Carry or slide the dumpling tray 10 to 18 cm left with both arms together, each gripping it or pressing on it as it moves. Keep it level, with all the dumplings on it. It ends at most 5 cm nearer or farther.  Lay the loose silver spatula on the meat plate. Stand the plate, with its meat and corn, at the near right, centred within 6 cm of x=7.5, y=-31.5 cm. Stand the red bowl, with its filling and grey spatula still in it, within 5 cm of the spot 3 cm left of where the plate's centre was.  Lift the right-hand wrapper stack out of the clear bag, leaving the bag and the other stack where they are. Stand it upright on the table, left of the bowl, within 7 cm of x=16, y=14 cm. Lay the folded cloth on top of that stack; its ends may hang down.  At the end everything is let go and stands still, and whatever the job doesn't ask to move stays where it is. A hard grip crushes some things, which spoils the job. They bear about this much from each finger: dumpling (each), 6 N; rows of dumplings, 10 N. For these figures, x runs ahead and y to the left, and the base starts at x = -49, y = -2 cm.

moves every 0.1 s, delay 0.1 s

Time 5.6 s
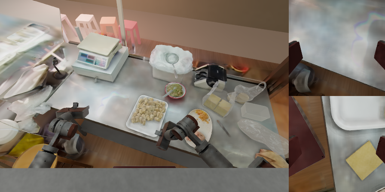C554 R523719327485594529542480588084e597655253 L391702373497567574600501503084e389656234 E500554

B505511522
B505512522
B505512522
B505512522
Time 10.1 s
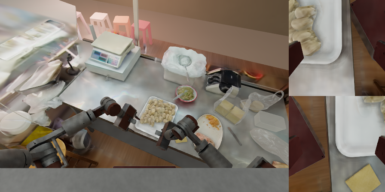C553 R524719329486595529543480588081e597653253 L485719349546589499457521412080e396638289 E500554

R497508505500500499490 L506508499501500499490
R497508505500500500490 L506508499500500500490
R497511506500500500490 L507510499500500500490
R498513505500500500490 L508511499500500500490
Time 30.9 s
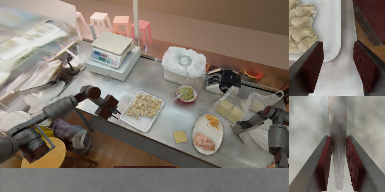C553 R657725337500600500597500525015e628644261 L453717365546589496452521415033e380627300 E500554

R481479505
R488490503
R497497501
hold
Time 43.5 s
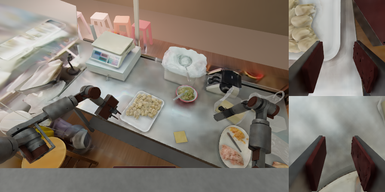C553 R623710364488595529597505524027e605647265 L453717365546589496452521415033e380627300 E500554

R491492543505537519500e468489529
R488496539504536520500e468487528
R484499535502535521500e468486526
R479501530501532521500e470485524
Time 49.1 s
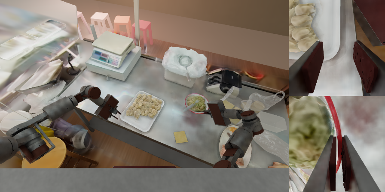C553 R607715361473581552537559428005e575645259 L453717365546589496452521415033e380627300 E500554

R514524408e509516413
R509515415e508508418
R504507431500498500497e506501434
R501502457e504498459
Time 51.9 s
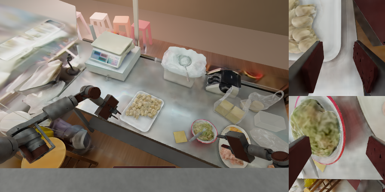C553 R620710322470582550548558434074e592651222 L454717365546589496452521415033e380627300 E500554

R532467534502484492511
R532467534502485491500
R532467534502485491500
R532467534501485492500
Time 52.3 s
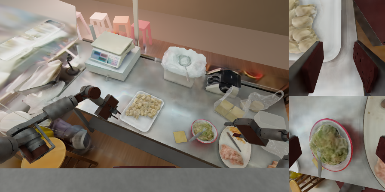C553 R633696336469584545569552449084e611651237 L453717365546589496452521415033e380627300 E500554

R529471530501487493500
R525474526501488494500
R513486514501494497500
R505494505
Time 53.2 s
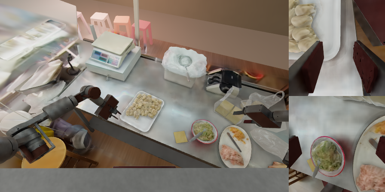C553 R643687346469586541580547462084e625647250 L453717365546589496452521415033e380627300 E500554

R506504507501494496500e502498508
R508506512502492494500e503497512
R510507515502489493500e504495516
R513508517502487492500e505494519
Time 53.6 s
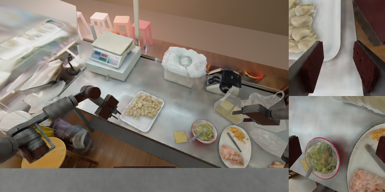C553 R645690350471587539588541474084e626646255 L453717365546589496452521415033e380627300 E500554

R515508519503485491500e506493521
R516509520503483489500e506491522
R516509520502482489500e506490524
R517509520502481489500e507489525
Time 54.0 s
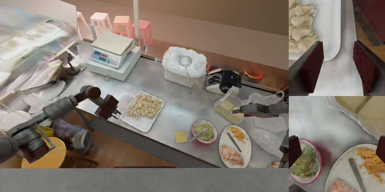C553 R652694358475590535596527499084e628642263 L453717365546589496452521415033e380627300 E500554

R518508520502480488500e507488525
R517507519501479488500e507487525
R517506518500479489500e508486524
R517505516500480490500e508486523
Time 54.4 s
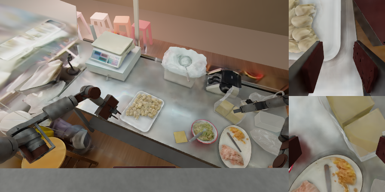C553 R659698366480593530595510531084e631637273 L453717365546589496452521415033e380627300 E500554

R516504514500481490500e506486520
R514504512500482491500e505487518
R513502510500483492500e505488516
R511501508499485494500e505489514
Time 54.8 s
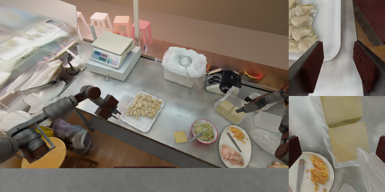C553 R665700370486596525583498556084e634632281 L453717365546589496452521415033e380627300 E500554

R509501507499488495500e504490512
R507500505500492496500e502494507
R503500502500496498500e501497503
Re501498502
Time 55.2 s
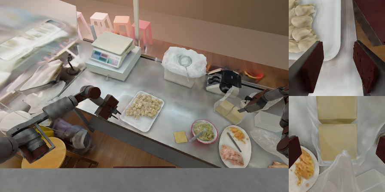C553 R667700372488597523575494566084e635629284 L453717365546589496452521415033e380627300 E500554

hold
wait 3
R501506501
R502512501
R502514500
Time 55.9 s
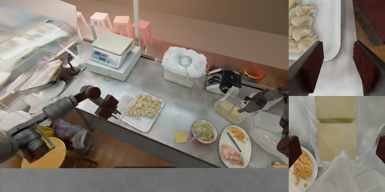C553 R668703373488597523575494566084e635629285 L453717365546589496452521415033e380627300 E500554

R502509500
R501509500500499500500
R501512500
R502513500
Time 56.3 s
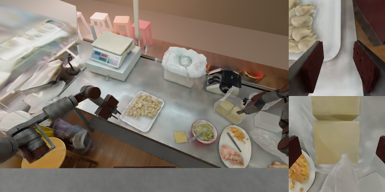C553 R668708372488597523574494567084e636628285 L453717365546589496452521415033e380627300 E500554

R502510501
R501510501
R500513500
R500514500
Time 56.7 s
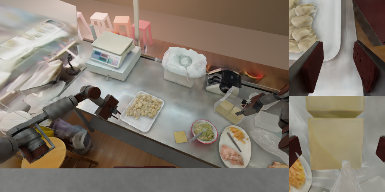C553 R669713373488597523574494567084e636627286 L453717365546589496452521415033e380627300 E500554

R501510500
R501510500
R500513500
R500514500
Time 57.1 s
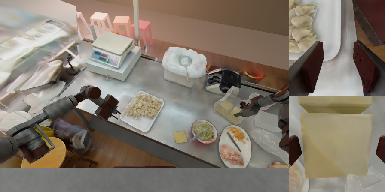C553 R669717373488597523574494567084e637626287 L453717365546589496452521415033e380627300 E500554

R500508500
R500505500
R500505500
R500505500
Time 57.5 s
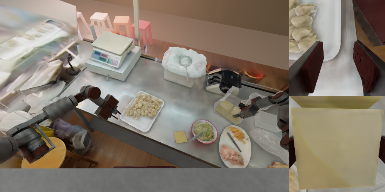C553 R669721373488597523574494567084e637625288 L453717365546589496452521415033e380627300 E500554

R500505500
R500503500500500499493
R500500500500500499493
R500500500500500500485
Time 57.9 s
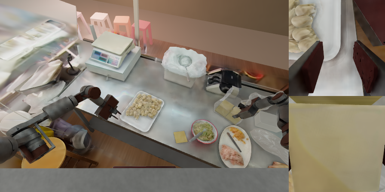C553 R670722373489597523574493567079e638625288 L453717365546589496452521415033e380627300 E500554

R500500500500500500485
R500500501500500500485
R500500500500500500485
R500499500500500500485
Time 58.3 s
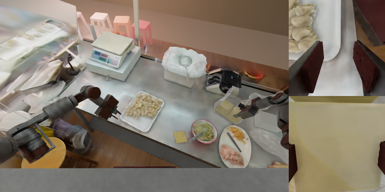C553 R670722373489597523574493567068e638625288 L453717365546589496452521415033e380627300 E500554

R499500500500500500493
R500500500500500500493
R500491500500500500493
R500481500
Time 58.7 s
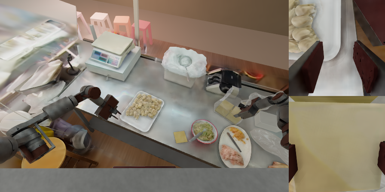C553 R670721372489597522574493567068e637626287 L453717365546589496452521415033e380627300 E500554

R500465500
R500452500
R499446500
R500446500
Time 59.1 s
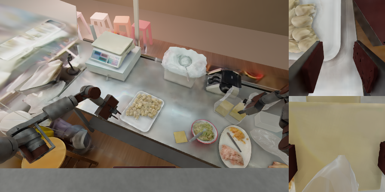C553 R670703372489597522574493567068e636628286 L453717365546589496452521415033e380627300 E500554

R496447500500501500490
R492447501500503500490
R476455502500509500490
R461463503500515500490
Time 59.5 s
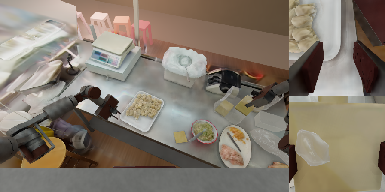C553 R666681372491597523579493560068e633628286 L454717365546589496452521415033e380627300 E500554

R460473502500513500490
R467479502500511500490
R482489501500506500490
R494497501
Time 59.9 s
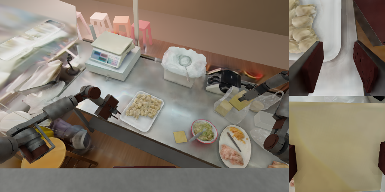C553 R652673373494597524588494548068e625631288 L453717365546589496452521415033e380627300 E500554

hold
hold
hold
R494503502e497501499
R478513508499501500490e490504500
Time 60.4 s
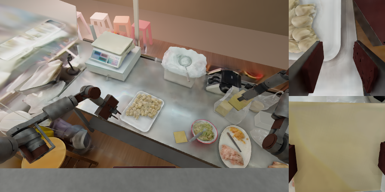C553 R652673374495597524588493547068e622632288 L453717365546589496452521415034e380627300 E500554

R455526515498502500490e481507500
R432537518498502499490e472509499
R414544519498502499490e465511498
R400548515498503500490e460510498
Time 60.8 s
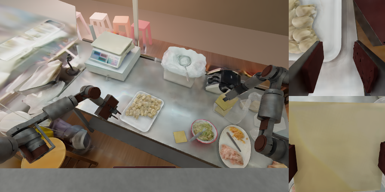C553 R626687381497598521590494543068e613635288 L453717365546589496452521415034e380627300 E500554

R393549509500503500490e458510496
R390547502501502500490e458509494
R394542496501501500490e461506494
R404535491502501500490e465504494
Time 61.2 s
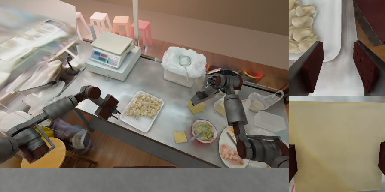C553 R582708382498598521592494538067e597638286 L453717365546589496452521415034e380627300 E500554

R419527489503501501490e471504493
R439520489e478502494
R464512492501500501490e486501497
R485503497e494500499
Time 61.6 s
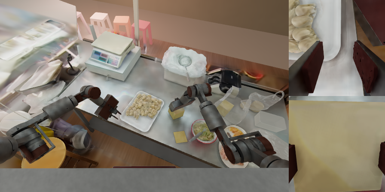C553 R555716378497597524593494537067e587640284 L453717365546589496452521415034e380627300 E500554

R497500500
hold
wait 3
R500505500
R500512500
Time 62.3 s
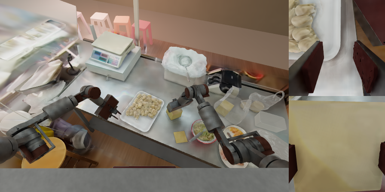C553 R555717378497597524593494536067e586640283 L453717365546589496452521415034e380627300 E500554

R500510500500500499490
R500505500
R501503500
R500504500
